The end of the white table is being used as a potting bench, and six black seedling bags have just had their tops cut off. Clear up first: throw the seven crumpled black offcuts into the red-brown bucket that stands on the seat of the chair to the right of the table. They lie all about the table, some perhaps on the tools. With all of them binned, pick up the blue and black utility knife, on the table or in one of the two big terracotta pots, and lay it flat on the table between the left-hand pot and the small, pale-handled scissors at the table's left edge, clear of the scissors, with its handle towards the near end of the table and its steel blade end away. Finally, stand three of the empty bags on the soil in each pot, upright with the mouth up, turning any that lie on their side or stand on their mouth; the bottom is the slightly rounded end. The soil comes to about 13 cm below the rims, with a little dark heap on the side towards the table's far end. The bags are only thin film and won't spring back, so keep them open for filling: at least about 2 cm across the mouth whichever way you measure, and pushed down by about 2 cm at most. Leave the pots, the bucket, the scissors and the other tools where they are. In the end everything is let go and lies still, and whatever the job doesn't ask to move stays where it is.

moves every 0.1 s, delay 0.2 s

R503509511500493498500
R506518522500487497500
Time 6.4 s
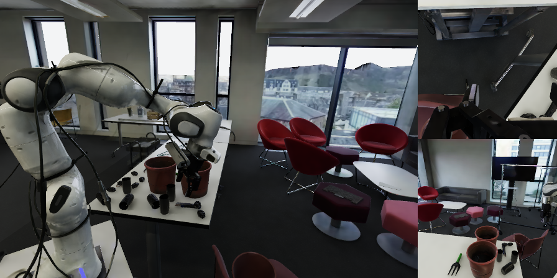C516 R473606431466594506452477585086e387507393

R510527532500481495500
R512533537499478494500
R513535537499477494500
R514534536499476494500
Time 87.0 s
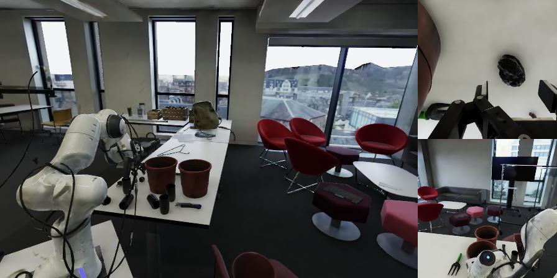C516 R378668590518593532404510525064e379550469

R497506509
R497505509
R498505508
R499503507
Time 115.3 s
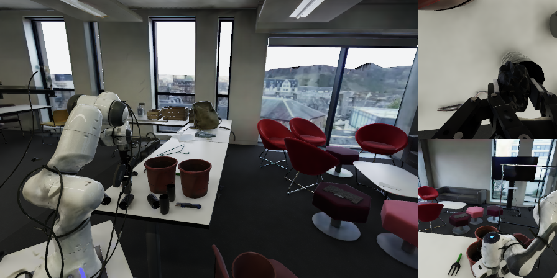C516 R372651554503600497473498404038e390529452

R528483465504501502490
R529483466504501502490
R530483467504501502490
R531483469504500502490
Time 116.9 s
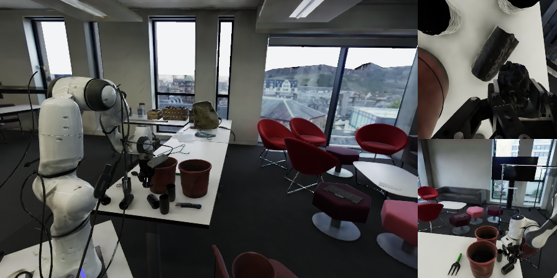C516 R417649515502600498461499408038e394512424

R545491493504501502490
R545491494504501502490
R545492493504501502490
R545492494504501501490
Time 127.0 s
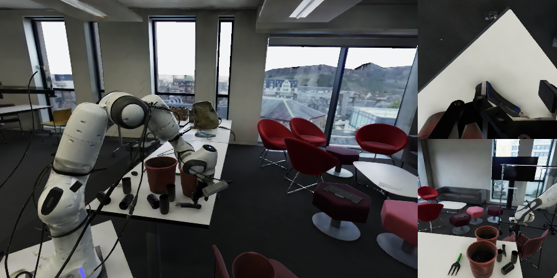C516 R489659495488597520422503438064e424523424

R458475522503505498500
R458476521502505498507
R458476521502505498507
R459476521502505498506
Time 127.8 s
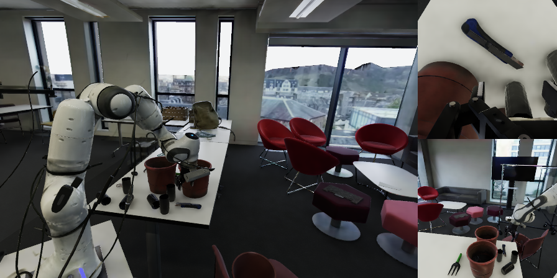C516 R466647513487596526418505443072e412516423

R460478520502506498500
R461478520502505498500
R461478520503505498500
R461478519503506498500
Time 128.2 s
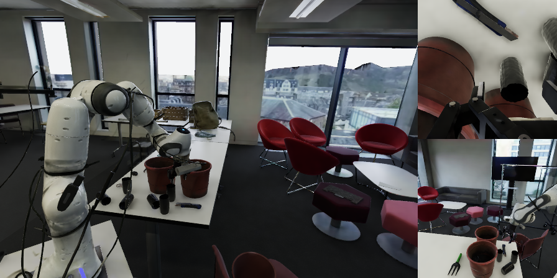C516 R455641521487595529416506446072e406514422

R461479519503506498500
R461480519503506498500
R461480519503506498500
R461481519503506498500
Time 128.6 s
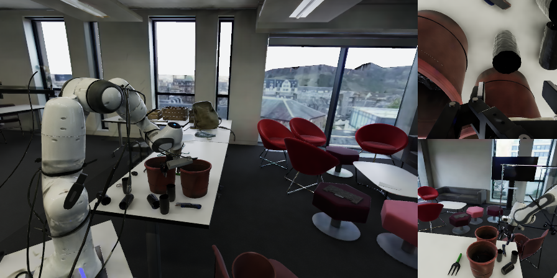C516 R444635529488594533414507449072e401513422

R461482519503506497500
R461483519503506497500
R461483520503505497500
R462486520503505497500
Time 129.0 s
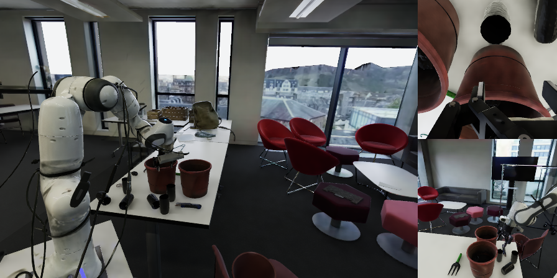C516 R432630537488593536412508453072e397512422

R463488522502505497500
R464489524502505497500
R464491527503504497500
R464493530504504498500
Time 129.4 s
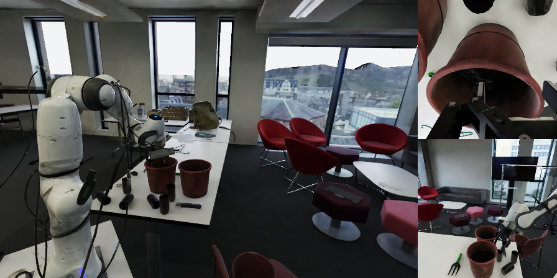C516 R420626544490592538411509456072e394512422

R464496532504504498500
R463499534504504498500
R463501536504504499500
R463502537504504499500
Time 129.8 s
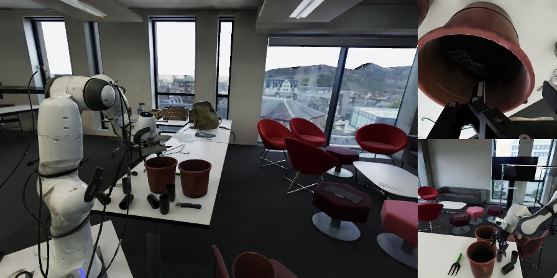C516 R409624552493591541410511459072e393512425

R464503538504505499500
R464504538504505499500
R464505538504505499500
R463507539505504499500
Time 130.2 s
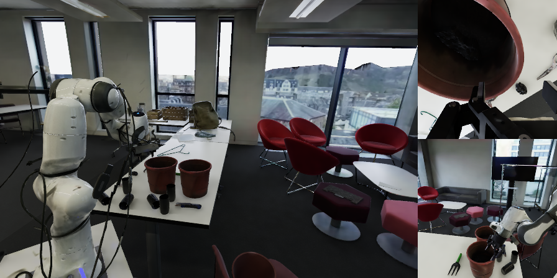C516 R398624562495590543408513463072e393515430

R463508539505504499500
R463510539505504499500
R464514539505504499500
R465518539505504499500
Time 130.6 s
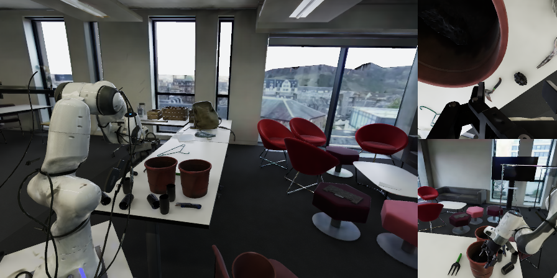C516 R386627572497589546407514467072e391519439

R466520539505504500500
R467524538506504500500
R469527538506504500500
R469529538506504500500
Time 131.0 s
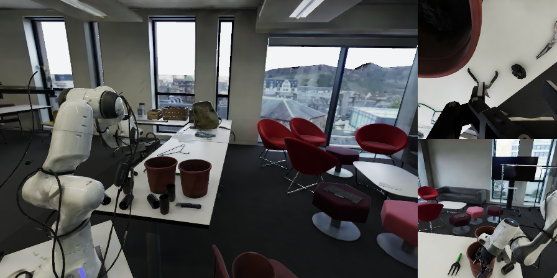C516 R377632580499588548406515471072e387524447

R470531538506504500500
R470531538506503500500
R471532538506503500500
R472533538506503500500
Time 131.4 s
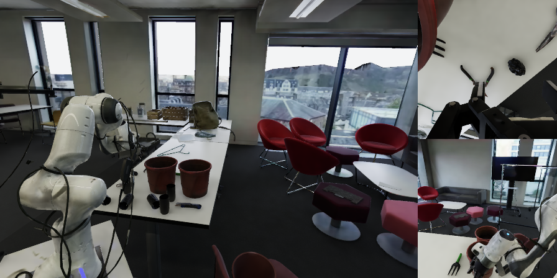C516 R370641588501586551404516475072e382533455

R473533538506502501500
R473533538507502501500
R477535539507500502500
R481536539506498503500
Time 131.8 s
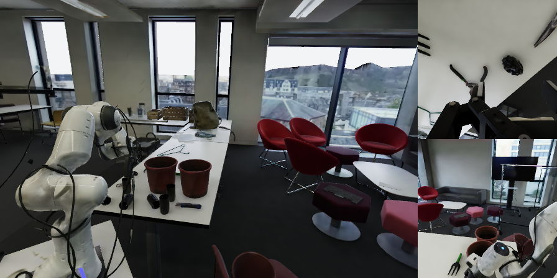C516 R363651596502585553404516478072e376543463

R485534538506496503500
R488526533505497503500
R490522529504496504500
R492517526504495504500
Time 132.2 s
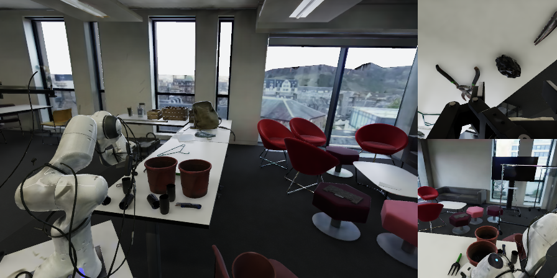C516 R359662605501583556404516478072e375555470

R494514523503495504500
R496512520503495503500
R496510518503496503500
R495508515502496502500
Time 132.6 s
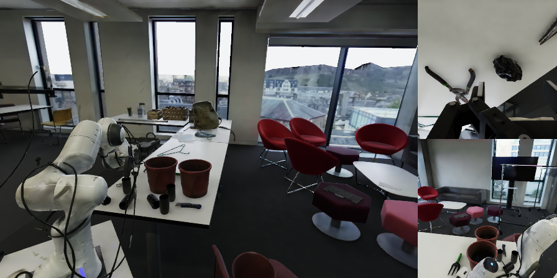C516 R358666609498583556404514476072e377562473

R494507514502496502500
R493507512502496502500
R494507512501497502500
R495505510501497502500
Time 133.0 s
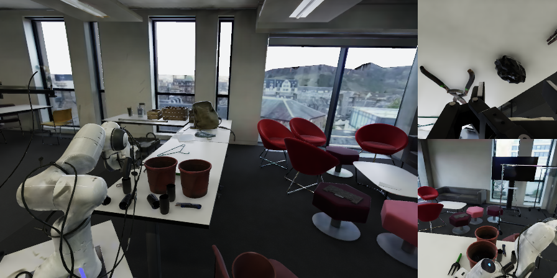C516 R358669612496582557404513474072e378567475

R495503508501498502500
R496501506
R496499504
R495499503
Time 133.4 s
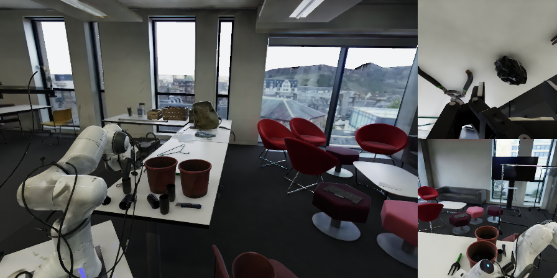C516 R358671614495581558405513473072e379570476

R495499503
R496499502
R498500502
hold
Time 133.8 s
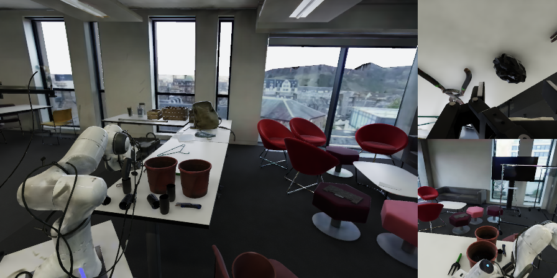C516 R357671614493581558405512472072e380571476

hold
hold
hold
hold
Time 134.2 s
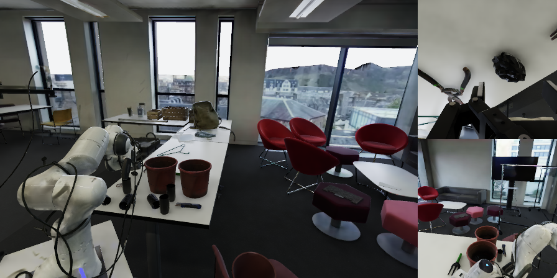C516 R357671615493581558405511472072e380572476

hold
R499507506
R498514512
R497517516
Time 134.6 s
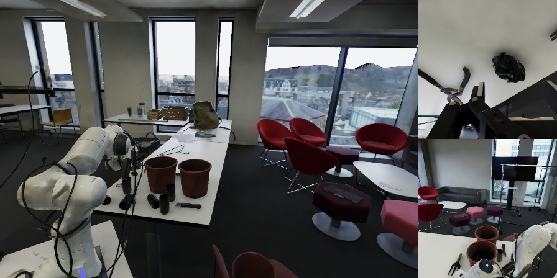C516 R357671615493581558405512471072e380573476

R496519517
R497517516
R497514514
R497510512
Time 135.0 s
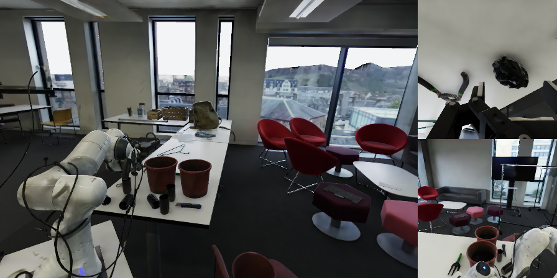C516 R357676618493582557405512472072e380580477

R496508510
R496507509
R495507508
R495507507
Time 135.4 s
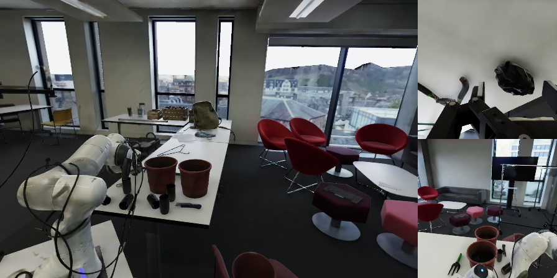C516 R357679620493582557405512472072e380586478

R494505506
R494504505
R494501503
R494500502
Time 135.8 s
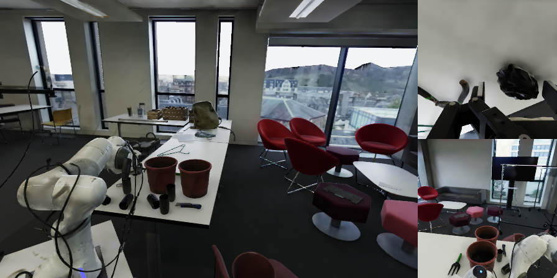C516 R357681622494581558405512472072e379590478

R493499501500499501460
R493499501500499501460
R494500500500499501460
R496500500500500500460
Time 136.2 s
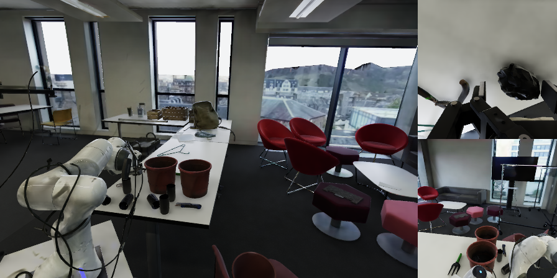C516 R357681622493581558405512472053e379591478

R497501500500500500460
R500501499500500500460
R501501499500500499460
R502501499500500499460
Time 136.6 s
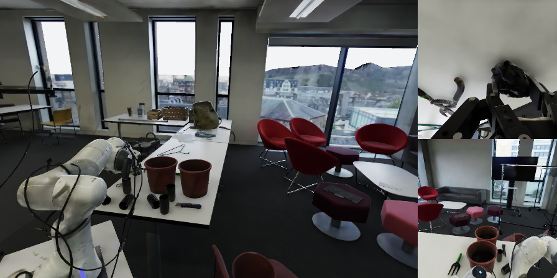C516 R355680622492581558405511471040e379591478

R502501499
R502501499
R502501499
R502501499
R502501499
R502501499
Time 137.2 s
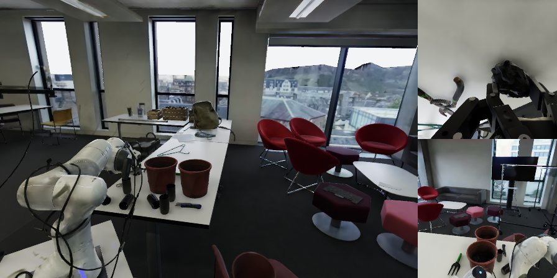C516 R355680622492581558405512471040e379591478

R502501499
R502501499
hold
hold
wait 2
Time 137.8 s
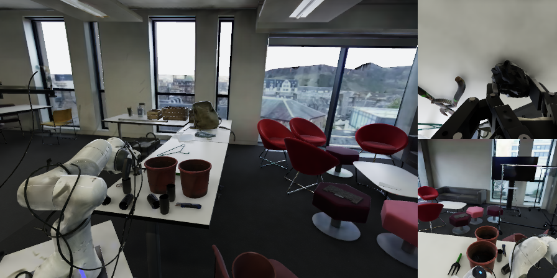C516 R356680622493581558405512471040e379589478

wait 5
R501484490500501500490
R502466480500502500490
R504454463499505498490
R505443449499508496490
R505446441498508496490
R505453437497508496490
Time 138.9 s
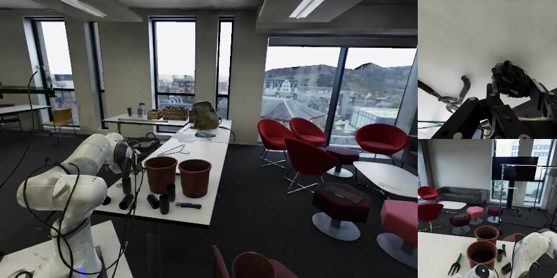C516 R358674618496581559404514475040e377578476

R506462436497506497490
R507466439497504498490
R507469442
R506470446
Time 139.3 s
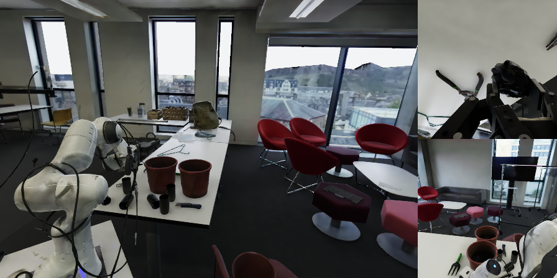C516 R363664603505582557403518483040e372556470

R506470448498498500490
R506471450498497501490
R505470451498496501490
R505471452498496500490
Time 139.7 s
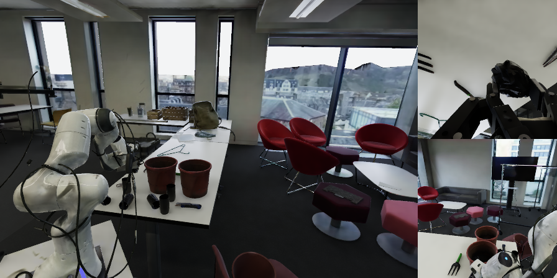C516 R369659588507584554403518485040e372542462

R505471452499495500490
R505472454499495499490
R504475453500495499490
R505477454500495498490
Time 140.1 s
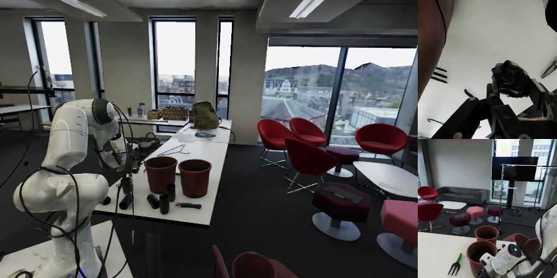C516 R375654575507585552403517485040e374532454

R504478454500495498490
R504481455500495499490
R504482456500495499490
R506484457500495499490
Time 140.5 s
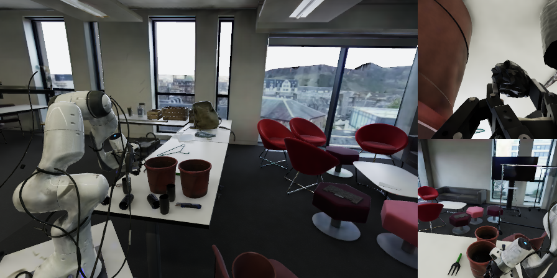C516 R381651561508586550403518485040e376524446

R510485460500495499490
R513486463500494500490
R515486466500494500490
R521487471500492500490
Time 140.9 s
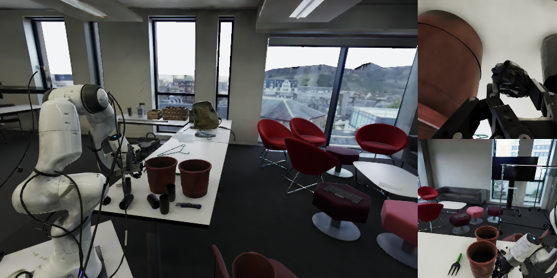C516 R388650547509587548403518485040e379519439

R525487475499491499490
R528487478499490500490
R526487485500490499490
R521486491500491499490
